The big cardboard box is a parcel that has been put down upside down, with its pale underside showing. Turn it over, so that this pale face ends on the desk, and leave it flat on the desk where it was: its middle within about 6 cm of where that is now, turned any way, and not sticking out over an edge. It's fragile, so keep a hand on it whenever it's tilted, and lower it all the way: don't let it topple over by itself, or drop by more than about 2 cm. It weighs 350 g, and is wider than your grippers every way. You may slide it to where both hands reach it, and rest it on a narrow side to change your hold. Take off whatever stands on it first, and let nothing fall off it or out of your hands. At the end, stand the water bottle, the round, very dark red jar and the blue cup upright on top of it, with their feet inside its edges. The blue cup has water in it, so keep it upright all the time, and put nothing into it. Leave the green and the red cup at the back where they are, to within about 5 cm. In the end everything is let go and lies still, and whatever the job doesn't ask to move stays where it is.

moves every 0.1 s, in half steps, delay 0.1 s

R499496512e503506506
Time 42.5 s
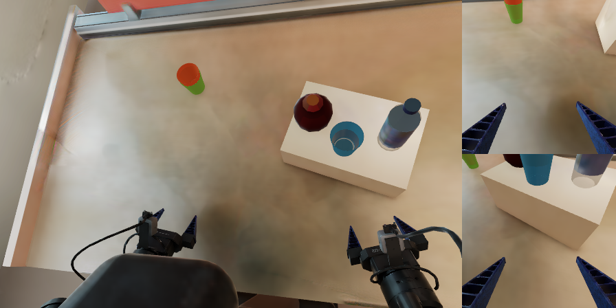C568 R537718272483555582598500520104e557637162 L409718283521555581597496477103e382658165

R498482542502500500500e512518521
R494458583506500501500e524532544
R486436610508498501500e532540563
R476420617508496501500e535542575
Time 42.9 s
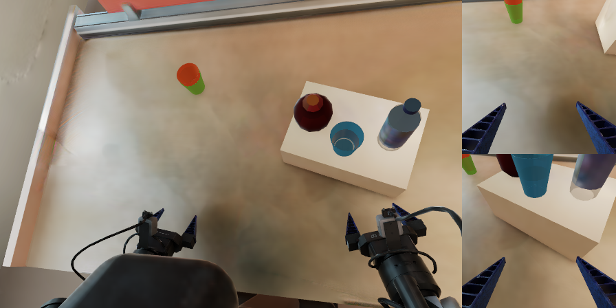C568 R536713282484555582598501519104e560641168 L409718283521555581597496477103e382658165

R470410609508496501500e534536581
R470412593508496499500e527528578
R472424569506496499500e520518564
R482450542e512510541
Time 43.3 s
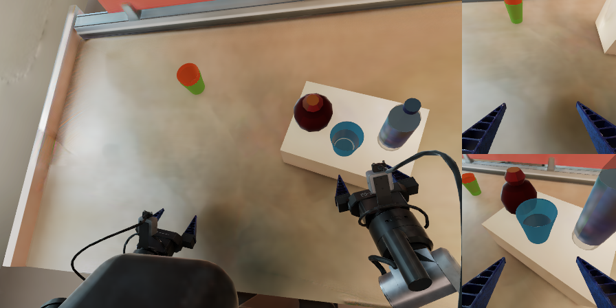C568 R531697302482551584598501521104e566648182 L409718283521555581597496477103e382658165

R492476519e506504518
R498494504
hold
hold
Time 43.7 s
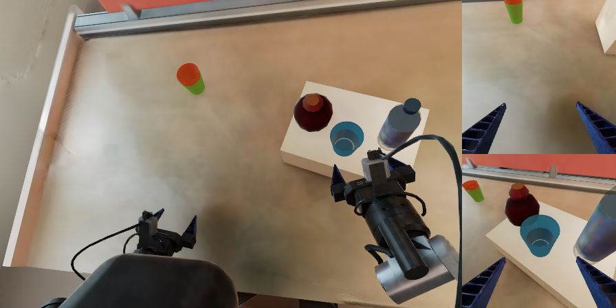C568 R529693306481550584598500522104e567650187 L409718283521555581597496477103e382658165

hold
R503506512e499508508
R507522537502502500500e489534529
R500542568e477564556
R484552584e467574577
R467548581500498500500e465564581
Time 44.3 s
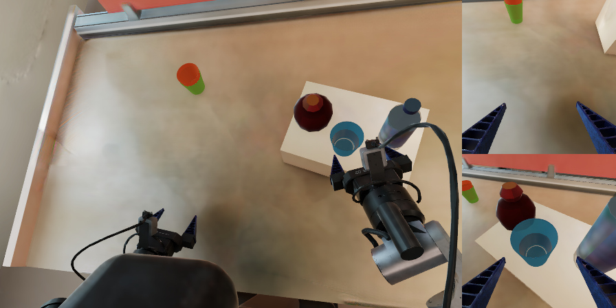C568 R529698315482550585598500521104e564657193 L409718283521555581597496477103e382658165

R467532555e475540558
R482514524e488516527
R495504507
hold
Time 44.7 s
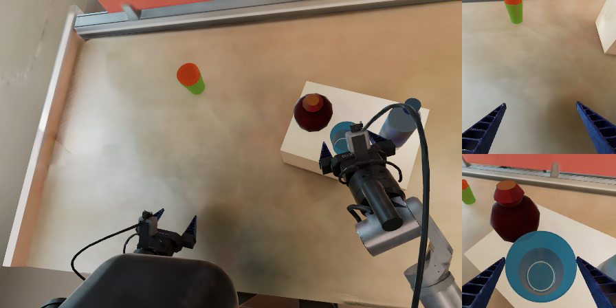C568 R525703324481550585598500522104e560664203 L409718283521555581597496477103e382658165

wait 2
R500502500498498500494
R500502500498498500494
R502500500500500498487
R500498500500500500487
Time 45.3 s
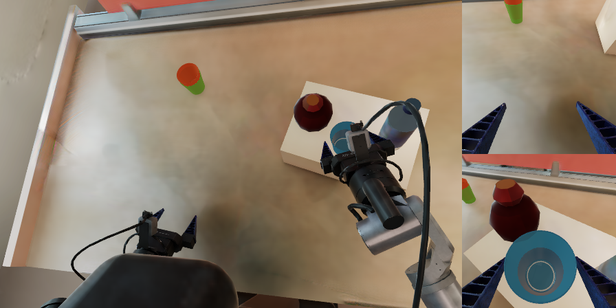C568 R525704324481550584598500522097e560664204 L409718283521555581597496477103e382658165

R498500498500500502487
R500500500500500500487
R502500500500500500487
R500498500500500500487
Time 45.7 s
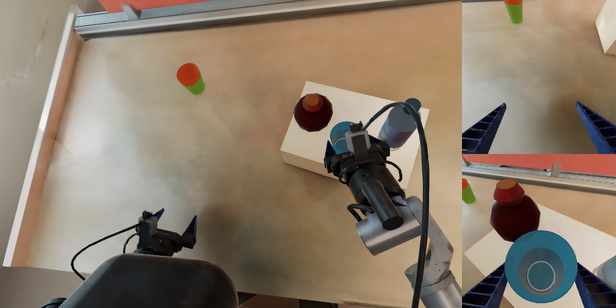C568 R525704324481550584598500522078e560664204 L409718283521555581597496477103e382658165

R500486496500502500487
R501472490500504500487
R497460470502512500494
R496456452502520500494
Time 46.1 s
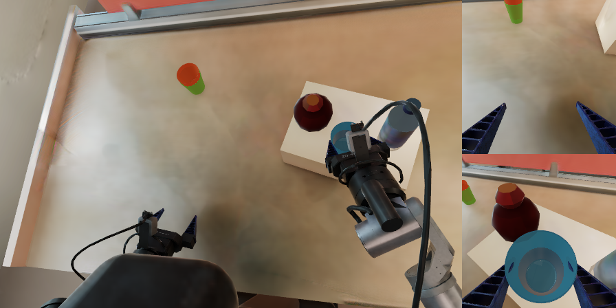C568 R525701322484551585598500519074e559664202 L409718283521555581597496477103e382658165

R489460449500520502494
R492462455502518502504
R494478474502510502500
R495492492
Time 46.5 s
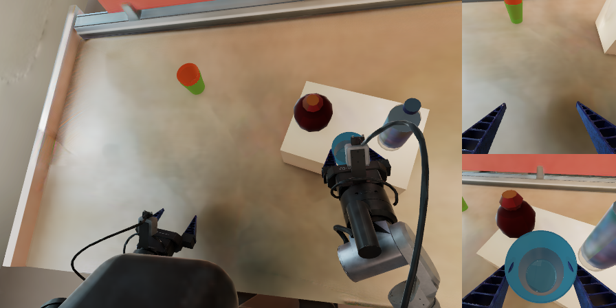C568 R524694313495550586600500506074e554668196 L409718283521555581597496477103e382658165

hold
hold
R512500497e505494491
R543506482498502500500e515478468
R583512462496506500500e527454441
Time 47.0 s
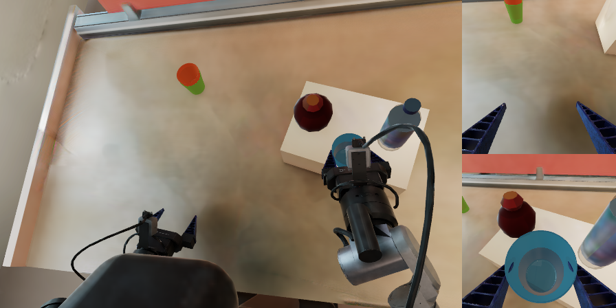C568 R526694312495550586600501505074e554667193 L409718283521555581597496477103e382658165

R610506450496508500500e531434423
R621492445498508498500e533416419
R620474447500508496500e529406427
R602462455502506496500e523408440
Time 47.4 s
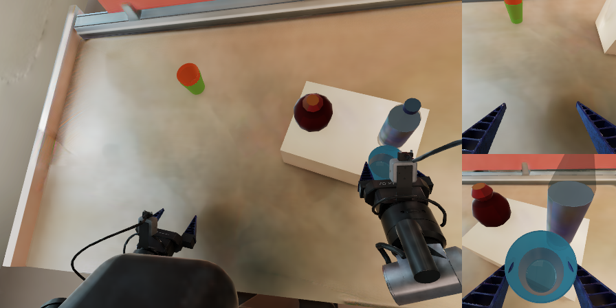C568 R546693302498552585600502501074e560654179 L409718283521555581597496477103e382658165

R575458467504504496500e516422456
R547470482e510450475
R519488492e503478490
R506496499
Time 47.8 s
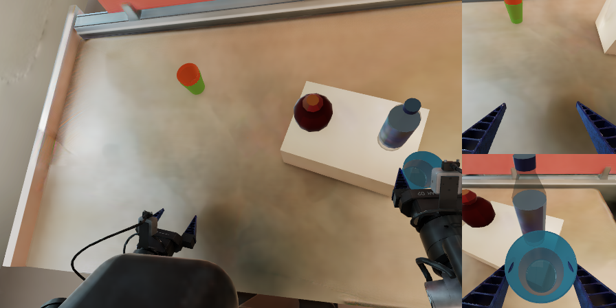C568 R559687296501551586600501498074e563641171 L409718283521555581597496477103e382658165

R500500500
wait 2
R504500502e498504498
R517506507502502498500e496512502
R535514515e497520508
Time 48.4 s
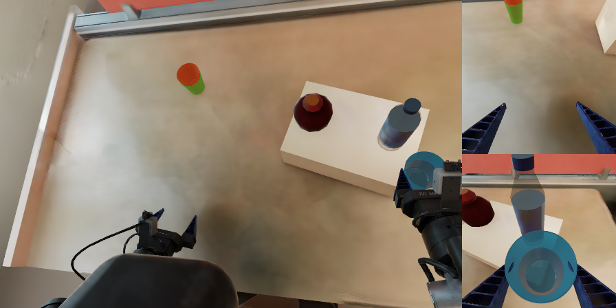C568 R560687296501551586600500498074e563641172 L409718283521555581597496477103e382658165

R548524520502504500500e497526516
R562530524502508500500e498532522
R571536528502508500500e497538528
R575542531502508500500e495544537
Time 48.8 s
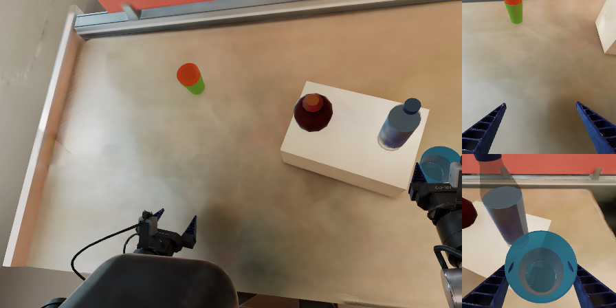C568 R571692300505550587600499495074e562647175 L409718283521555581597496477103e382658165

R578550535504510500500e494546543
R574556535504510502500e492546549
R570564536502508502500e493546555
R564568536500508504500e491544559
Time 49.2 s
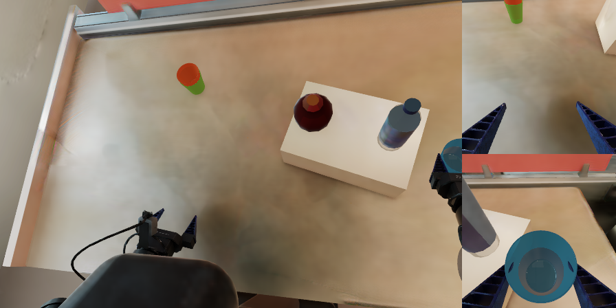C568 R586703307510548587599498490074e561656184 L409718283521555581597496477103e382658165

R554570537500508504500e490542563
R544570538500508502500e488538563
R532572537500506502500e486532564
R519568534498504504500e486528564
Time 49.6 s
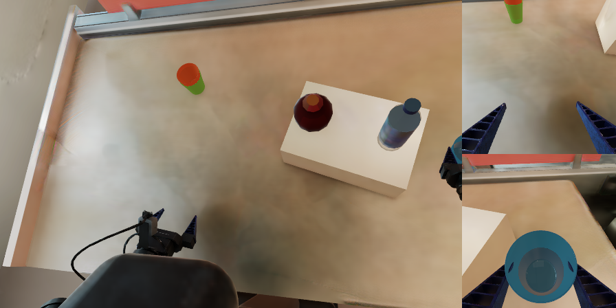C568 R596717314514548587599499485074e559663196 L409718283521555581597496477103e382658165

R513566531e485522560
R507558530498502502500e487518555
R502552524e488514547
R496540522498502500500e490510539
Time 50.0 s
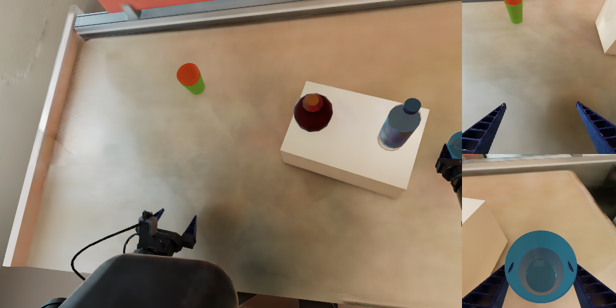C568 R599729320514549586599500484074e556668207 L409718283521555581597496477103e382658165

R495528516e491506529
R495516511e496504518
R498506504e499502508
R498504502
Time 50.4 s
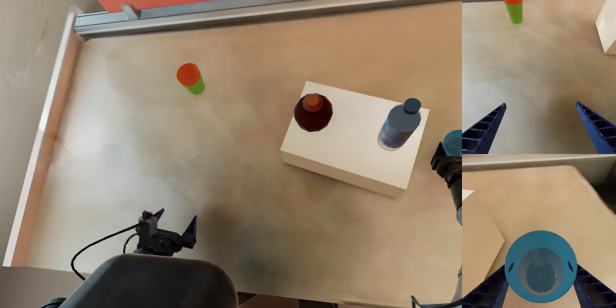C568 R599734323515549586598500483075e555669212 L409718283521555581597496477103e382658165

R496504500
R496504500
R496504498
R496504498
R496502498
R498502498
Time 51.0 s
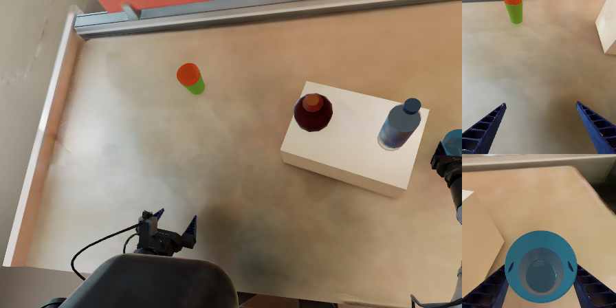C568 R599734323515549586598500483074e555669213 L409718283521555581597496477103e382658165

hold
hold
R498502500498500500530
R498502500498500500530
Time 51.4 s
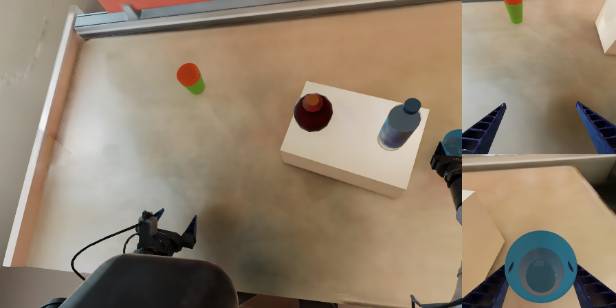C568 R598734323515550585598500483079e555669212 L409718283521555581597496477103e382658165

R502496502500500500520
R504494502
R500478474
R493462446
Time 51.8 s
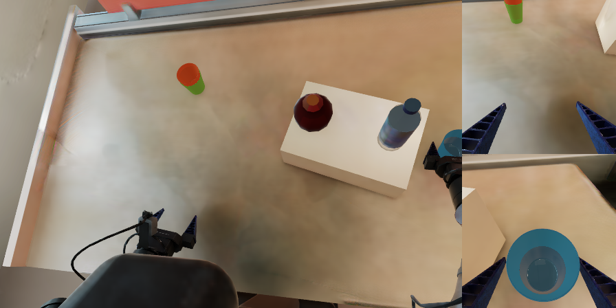C568 R598734322515550585598501483103e555668210 L409718283521555581597496477103e382658165

R483446423500496498500
R474434416502494500500
R449424444504480500500
R422420477506466499500
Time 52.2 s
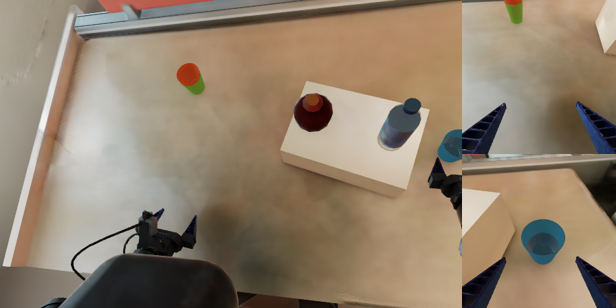C568 R594723308511550586599501487103e557664193 L409718283521555581597496477103e382658165

R421424495508466499500
R431438492506470499500
R461466495504484500500
R490488499
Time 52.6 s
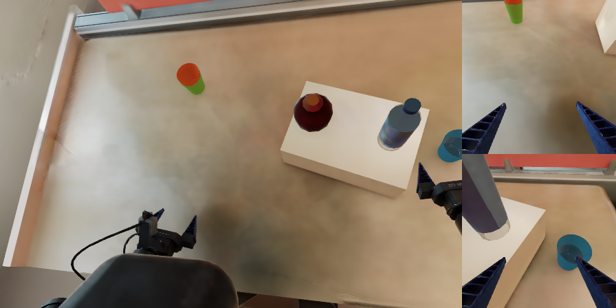C568 R579709306492546589600501508103e560658185 L409718283521555581597496477103e382658165

Re506492499
hold
hold
hold
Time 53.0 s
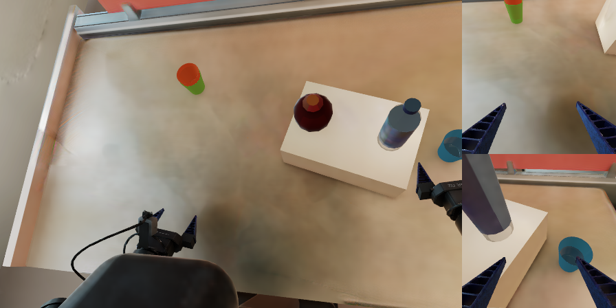C568 R579708306492545589600500509103e560657184 L409718283521555581597496477103e382658165

R488480505502496502500e502498500
R463430515505490506500e502496498
R439374518509484507500e501494494
R424344509508480503500e501494492
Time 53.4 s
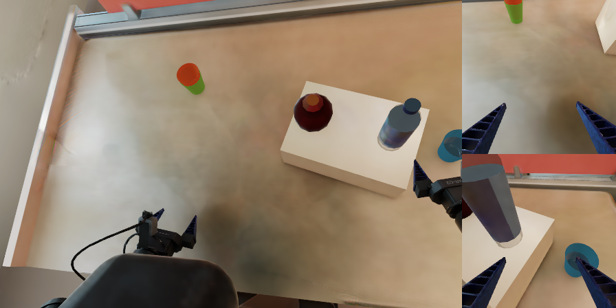C568 R573700307486544589599503514103e560657184 L409718283521555581597496477103e382658165

R429354488506482495500e501492490
R444382477503486492500e499494490
R464430479499492492500e499496494
R485470491e502498498
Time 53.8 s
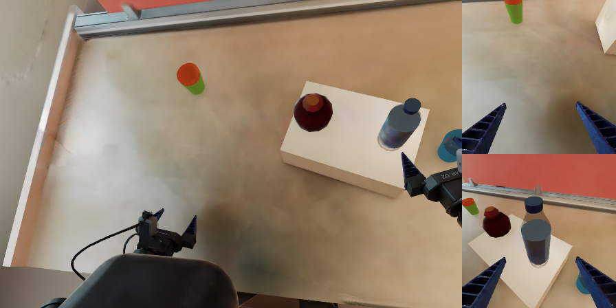C568 R561674305477542588597501525103e560656182 L409718283521555581597496477103e382658165

R496492498
hold
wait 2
R499508514e503504512
R492524547500502504500e506516540
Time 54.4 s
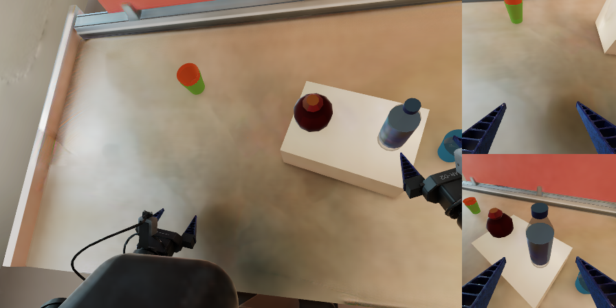C568 R560672304477543588597500526103e561656183 L409718283521555581597496477103e382658165

R482540584e511526571
R469546601e510526589
R465542596500496500500e508520586
R470526567500496498500e503510560
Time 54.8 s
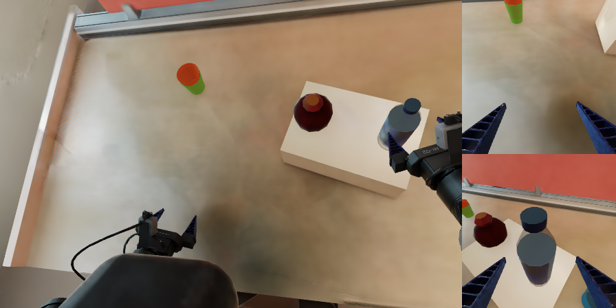C568 R556680320477542588597501525103e562660194 L409718283521555581597496477103e382658165

R487510529e503504528
R495500509
R500500502
hold
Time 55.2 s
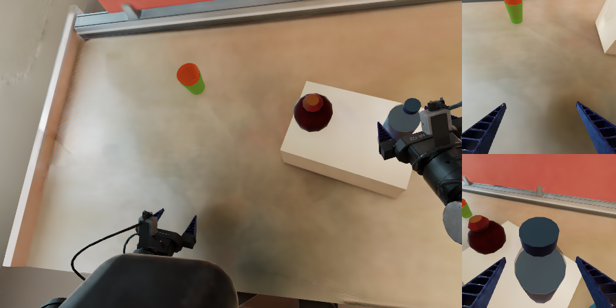C568 R554683326477542587597500526103e562661201 L409718283521555581597496477103e382658165

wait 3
R500500500500500500460
R500500500500500500460
R500500500500500500460
R500500500500500500460
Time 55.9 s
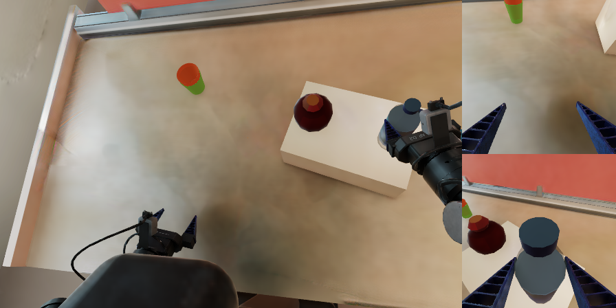C568 R553683326477542587597500526067e562661201 L409718283521555581597496477103e382658165

R500500500500500500460
R500498500500500500460
R503476516500504500460
R507456532500510500490
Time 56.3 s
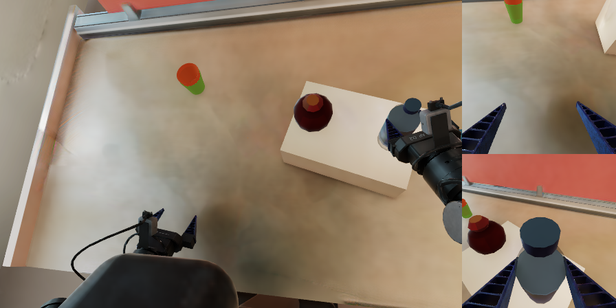C568 R554682327477543587597501525064e562661203 L409718283521555581597496477103e382658165

R512436563504516498490
R514432583504520498490
R515430593504524500490
R515430593502524500490
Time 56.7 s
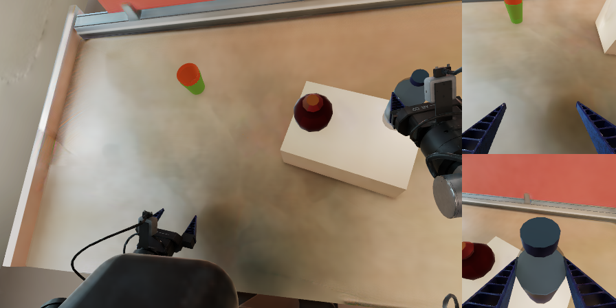C568 R557672339490543590599500511064e564659215 L409718283521555581597496477103e382658165

R512432591502522500490
R514430591502524500490
R513440581502522502490
R509444574504518502490
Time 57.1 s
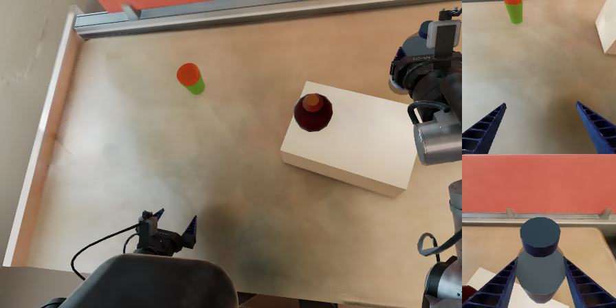C568 R561660357506543590600500494064e561655236 L409718283521555581597496477103e382658165

R506470542502510500490
R497486514
hold
R500494502
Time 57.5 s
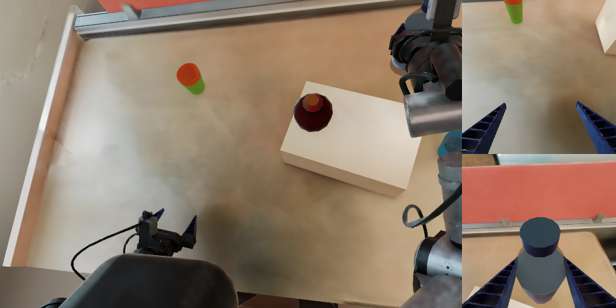C568 R562655364511543590599500487064e558651244 L409718283521555581597496477103e382658165

R500494502
R498494502
R498494502
R498496500
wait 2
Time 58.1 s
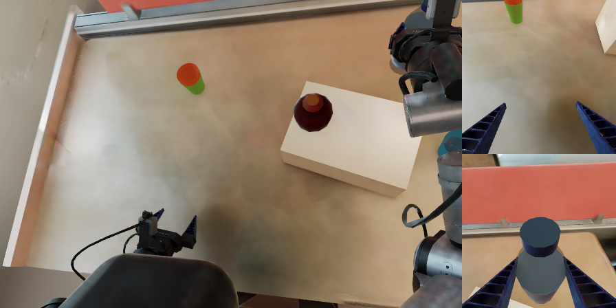C568 R562655364511542590599500488064e558651245 L409718283521555581597496477103e382658165

hold
hold
R503512506e496504500
R508540519500498504490e486516501
R513582531500496504490e474530502
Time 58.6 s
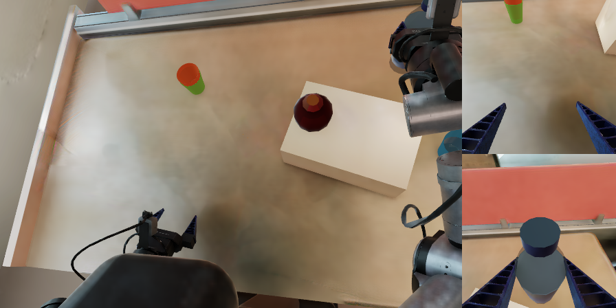C568 R562656365511542590599500488064e557652245 L409718283521555581597496477103e382658165

R515622537501498506490e462542501
R515656531e452548500
R512676517e447550497
R504682502496504500490e447546495
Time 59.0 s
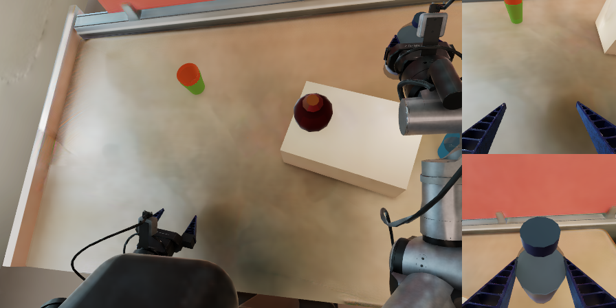C568 R565681373508540591599502490064e549660245 L409718283521555581597496477103e382658165

R497668488496504498490e451540494
R490636481496502496490e459530494
R492586483e476518496
R497534492e492506499
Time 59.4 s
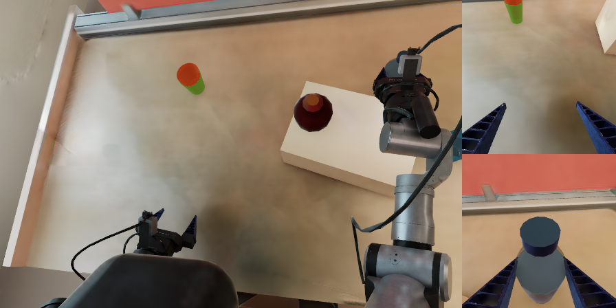C568 R564711371511542590599501488064e540667244 L409718283521555581597496477103e382658165

R500506498
hold
hold
hold
R500500500498500498530
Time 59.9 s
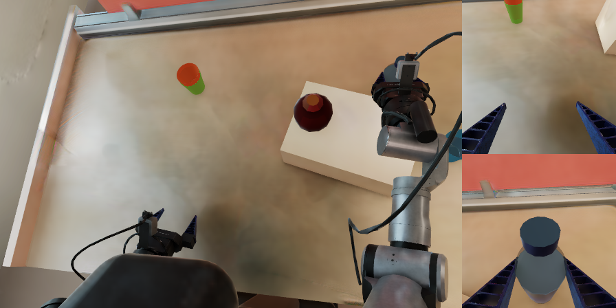C568 R564713370511542590599501488064e539668244 L409718283521555581597496477103e382658165

R500500500498500498530
R498500500500500500525
R498504498498500502507
R495486470
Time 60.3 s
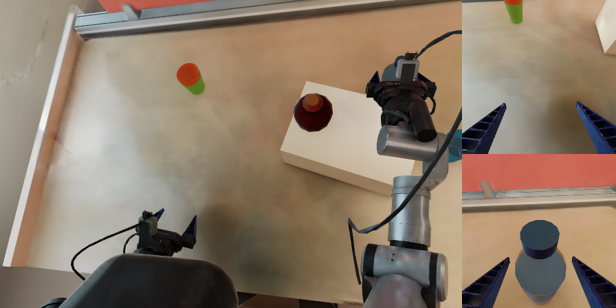C568 R564712370511542590599500488092e539669243 L409718283521555581597496477103e382658165

R493468442
R491446419
R490436409
R492424408
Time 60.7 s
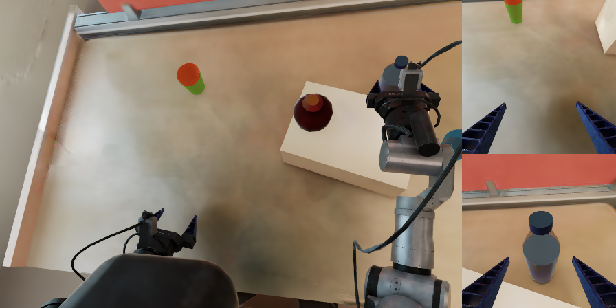C568 R562705358511543589599501488093e540674232 L409718283521555581597496477103e382658165

R490420411
R493422422
R494430430
R498462460
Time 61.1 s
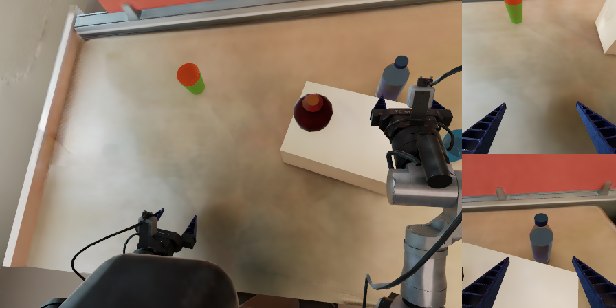C568 R559690341511543590599501488093e542677218 L409718283521555581597496477103e382658165

R503488488
R502500498
hold
L502500502e500502502
L511504509500502498500e499512510
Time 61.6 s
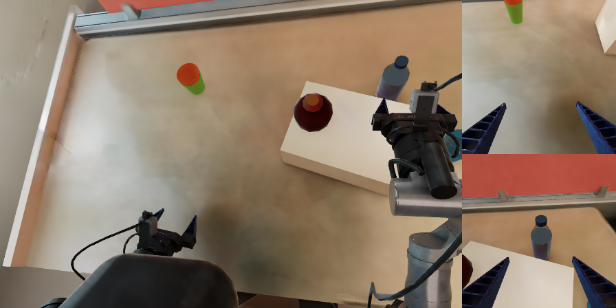C568 R559687338511543590599501488093e543677215 L409718283521555581597497477103e382659165

L524506520499504494500e496524520
L537510531499506492500e495536533
L550510542501508490500e494546545
L563510551501510488500e495552557
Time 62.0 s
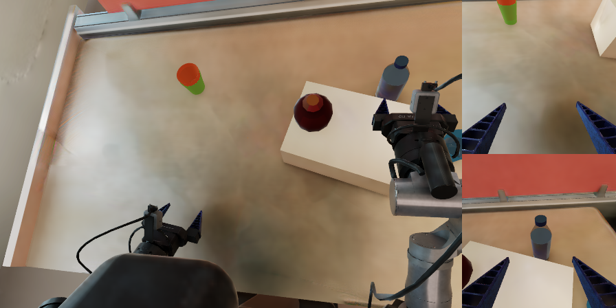C568 R559687338511543590599501488093e543677215 L414720287526554580596493474103e382664170

L571508556501514488500e496556569
L582504563501516488500e497558581
L591498568499518488500e501556594
L601490571499520488500e505554604
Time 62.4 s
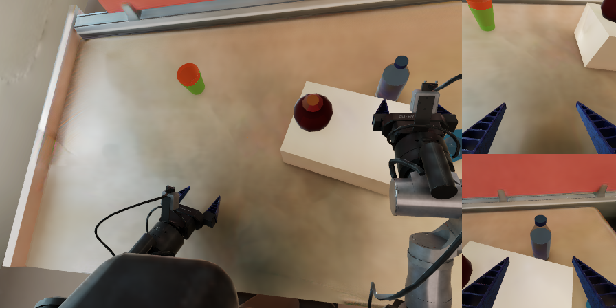C568 R559687338511543590599501488093e543677215 L429721299538552577592485465103e381675185

L605482571501522492500e508546614
L611476568501524494500e513538619
L612470566500524496500e518528627
L612462564500524498500e522516631
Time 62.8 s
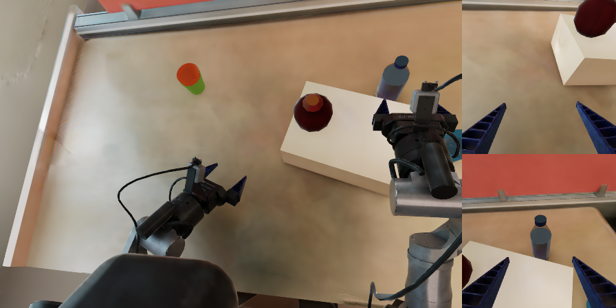C568 R559687338511543590599501488093e543677215 L450717313552549569585479451103e383683207

L610454558502526502500e526504630
L603450555505526506500e532492626
L597446549505524508500e535482621
L590444542503520510500e537472615
